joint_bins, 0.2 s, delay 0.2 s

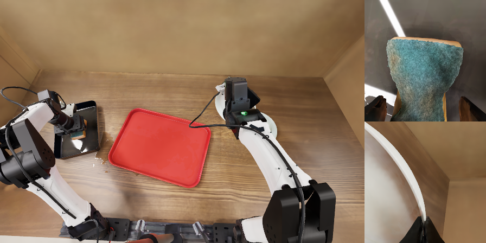R joints 11 91 68 -17 38 -45, 447 -265 232, 72 -48 -50, 22 -52 82, 3. L joints 28 120 84 -43 1 12, 384 453 35, 20 7 -98, 31 -95 -1, 63. Camera 20 -43 797, 49 3 -87, 4 -100 -1

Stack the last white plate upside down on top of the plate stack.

117 126 110 167 118 103 0 131 126 145 108 131 129 157
